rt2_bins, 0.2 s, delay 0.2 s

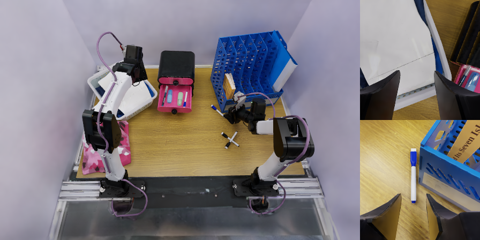R 379 -218 55, 68 59 -44, 65 -76 0, 37. L 488 251 216, 69 19 -70, 29 -96 2, 52. Camera -170 42 962, 49 0 -87, -1 -100 0

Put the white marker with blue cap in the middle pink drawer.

0 127 129 119 128 129 128 145 128 128 128 128 128 128 97
